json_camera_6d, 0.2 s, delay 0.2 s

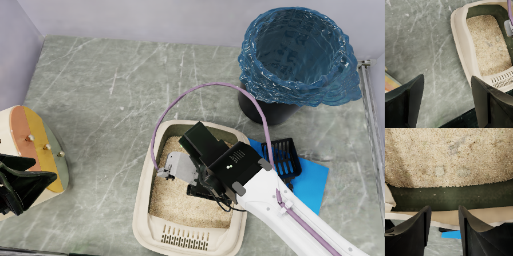R 70 141 634, -14 31 94, 20 -92 33, 37. L -278 72 466, 52 -48 70, 85 33 -41, 60. Camera 770, 0 -34 -94
{"right": {"position": [0.070, 0.141, 0.634], "rotation": [-0.971, -0.231, -0.063, 0.198, -0.922, 0.332], "gripper": 0.037}, "left": {"position": [-0.278, 0.072, 0.466], "rotation": [0.036, -0.812, -0.583, 0.852, 0.330, -0.406], "gripper": 0.060}}

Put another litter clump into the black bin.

{"right": {"position": [0.070, 0.177, 0.691], "rotation": [-0.981, -0.189, -0.035, 0.167, -0.929, 0.331], "gripper": 0.038}, "left": {"position": [-0.278, 0.071, 0.466], "rotation": [0.038, -0.811, -0.584, 0.853, 0.331, -0.405], "gripper": 0.060}}
